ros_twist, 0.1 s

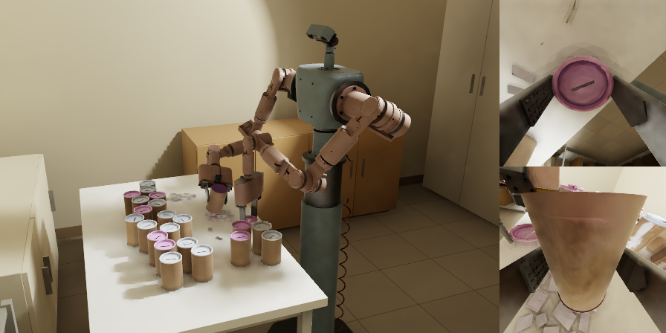R 445 -97 86, 22 90 -37, 96 -15 22, 70. L 344 16 31, -1 0 -100, -82 -58 1, 71. Camera 935 1683 905, -32 -88 -34, -94 34 0

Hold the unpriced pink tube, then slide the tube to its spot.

right_twist: {linear: {x: 0.000, y: 0.000, z: 0.000}, angular: {x: 0.00, y: 0.00, z: 0.00}}
right_gripper: {position: 0.060}
left_twist: {linear: {x: -0.004, y: -0.013, z: -0.027}, angular: {x: -0.01, y: 0.03, z: 0.03}}
left_gripper: {position: 0.064}
